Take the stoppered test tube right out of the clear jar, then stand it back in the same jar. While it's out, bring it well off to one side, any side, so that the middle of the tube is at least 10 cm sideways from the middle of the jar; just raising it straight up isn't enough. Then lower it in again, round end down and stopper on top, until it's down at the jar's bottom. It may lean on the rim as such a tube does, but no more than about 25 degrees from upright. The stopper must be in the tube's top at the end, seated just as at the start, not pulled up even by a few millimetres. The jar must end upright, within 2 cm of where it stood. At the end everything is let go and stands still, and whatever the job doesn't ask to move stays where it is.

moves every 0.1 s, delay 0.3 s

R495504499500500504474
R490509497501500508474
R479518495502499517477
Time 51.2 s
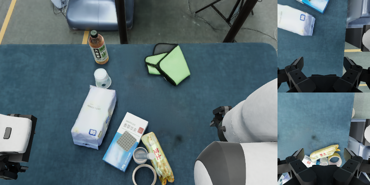C567 R551643272500600500504500400085e554560153 L426644268500600497500497400085e428559151

R471526492503498524487
R464534489504498530500
R460537487504498533500
R456538486505498535500
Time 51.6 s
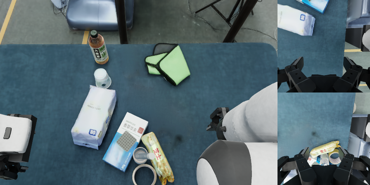C567 R548645272492600501503501400061e555560153 L426644268500600497500497400085e428559151

R455537486505498536500
R454536488506498535500
R454536490506498535500
R459533494505498531500
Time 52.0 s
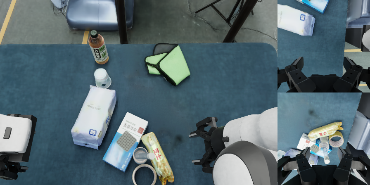C567 R536655269459591502504504400060e563560154 L426644268500600497500497400085e428559151

R465531496503499527500
R475525499502499519500e513487546
R483520501501499513500e504488542
R492514502501499506500
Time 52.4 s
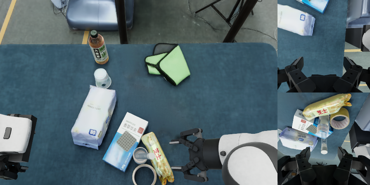C567 R523663266429570505502510401060e574560160 L426644268500600497500497400085e428559151

R496509503
R499504504
R499502504
R499501503
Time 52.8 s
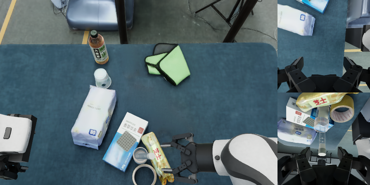C567 R517669265420559505501511401060e576557169 L426644268500600497500497400085e428559151

R499502502
R499502501
R500502501
hold
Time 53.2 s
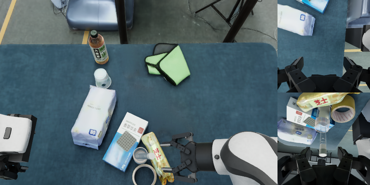C567 R517669266419559506501511401060e576557171 L426644268500600497500497400085e428559151

hold
hold
hold
hold
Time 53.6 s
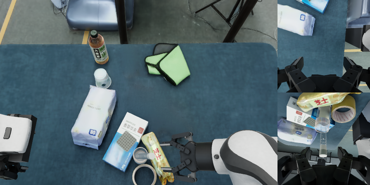C567 R517669266419559505502511401060e576557172 L426644268500600497500497400085e428559151

hold
R494507502
R488514504
R479522505
R473529504500499499500
R474529504
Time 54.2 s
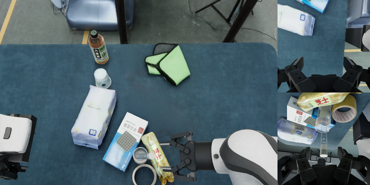C567 R516670266419558506501512401060e576556173 L426644268500600497500497400085e428559151

R477527504
R485520504
R491515505
R496508504
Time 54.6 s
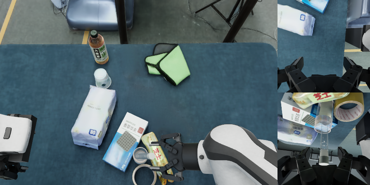C567 R508676267418557506501512401060e574554183 L426644268500600497500497400085e428559151

R499504503
R501502502
hold
hold
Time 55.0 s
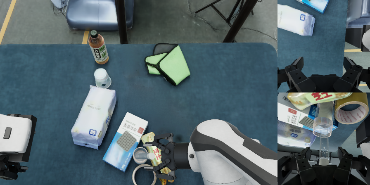C567 R504680267419558505502512401060e569553191 L426644268500600497500497400085e428559151

hold
hold
hold
R500500500500500501460
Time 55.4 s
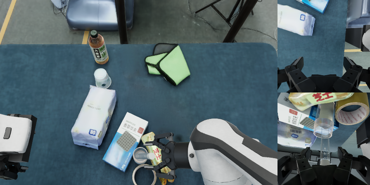C567 R505680268419558506502512401060e569553192 L426644268500600497500497400085e428559151

R500500500500500501460
R500500500500500501460
R499500499499500501460
R498499499499500501462
R498499499499500501472
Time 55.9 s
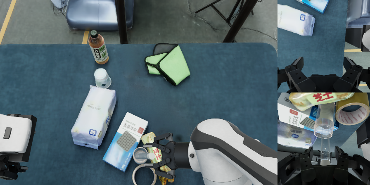C567 R505680268419558506501512401043e569553192 L426644268500600497500497400085e428559151

R499499500500500501481
R499499500500500501481
R499499500500500501481
hold
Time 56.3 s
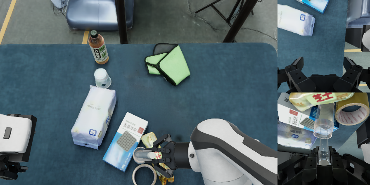C567 R505681268419558506501512401020e568553192 L426644268500600497500497400085e428559151

hold
hold
hold
R498493500499500498490
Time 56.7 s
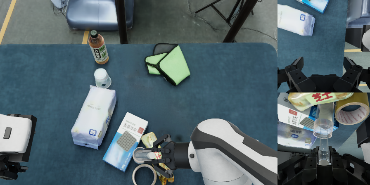C567 R505681268418558506501512401020e568553192 L426644268500600497500497400085e428559151

R497487499498500496490
R495473498497500493490
R494460497496500490490
R496446499496502489490
R500436501497503490490
R504431501499505491490
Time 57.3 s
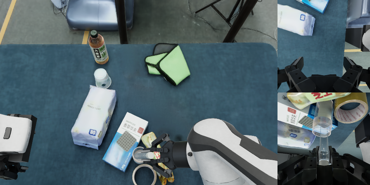C567 R503678267420560502504509401020e570553189 L426644268500600497500497400085e428559151

R506429499499505493490
R509435498499504495490
R511442498500504496490e498518446
R522456500500504496490e494515457
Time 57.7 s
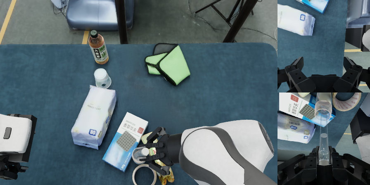C567 R500661268426567499506505400020e575556174 L426644268500600497500497400085e428559151

R533468501500504496490
R549482501499504496490
R559490502499504496490
R565496501499504496490
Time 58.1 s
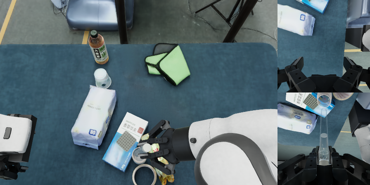C567 R502644268426567499506505400020e577560161 L426644268500600497500497400085e428559151

R566499500500503497490
R558499498501502497490
R549499498501501497490
R536500498501501497490
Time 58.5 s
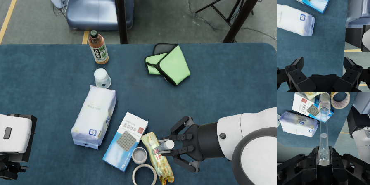C567 R517641269427568500504504400020e575562156 L426644268500600497500497400085e428559151

R527500498500500497490
R518501498500500497490
R513502498500500496490
R510502499500501496490
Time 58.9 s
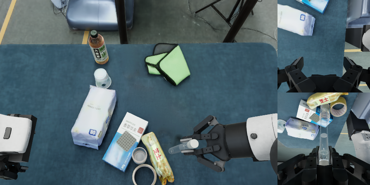C567 R530641270426568501503505400020e575562154 L426644268500600497500497400085e428559151

R510503499500501496490
R510502499500501496490
R510502499500501496490
R508502499500501497490
R505501499
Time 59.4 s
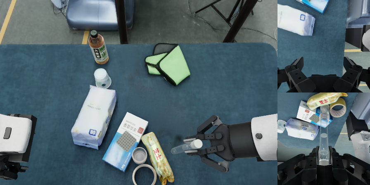C567 R532640270426568501503504400020e575563154 L426644268500600497500497400085e428559151

hold
hold
R498499500
R498499500
